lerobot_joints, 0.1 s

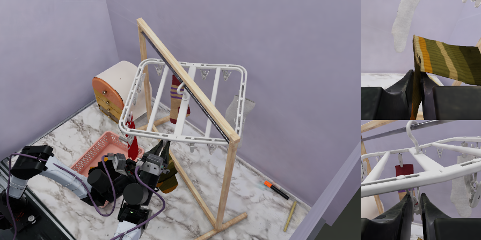R joints 23 73 56 46 5 3, 393 -144 456, 83 27 49, 35 -93 -9, 13. L joints -59 118 72 76 -38 -3, 381 -116 300, 88 -27 40, -42 -84 35, 11. Camera -86 -638 1371, 48 43 -76, 67 -74 0
{"right_j1.pos": 23.3, "right_j2.pos": 72.6, "right_j3.pos": 56.3, "right_j4.pos": 46.0, "right_j5.pos": 5.1, "right_j6.pos": 2.8, "right_grip.pos": 15, "left_j1.pos": -58.5, "left_j2.pos": 117.8, "left_j3.pos": 72.1, "left_j4.pos": 76.1, "left_j5.pos": -37.6, "left_j6.pos": -3.5, "left_grip.pos": 13}

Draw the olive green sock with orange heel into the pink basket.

{"right_j1.pos": 24.2, "right_j2.pos": 72.7, "right_j3.pos": 55.9, "right_j4.pos": 46.1, "right_j5.pos": 6.3, "right_j6.pos": 2.0, "right_grip.pos": 5, "left_j1.pos": -58.5, "left_j2.pos": 117.8, "left_j3.pos": 72.1, "left_j4.pos": 76.1, "left_j5.pos": -37.6, "left_j6.pos": -3.5, "left_grip.pos": 0}
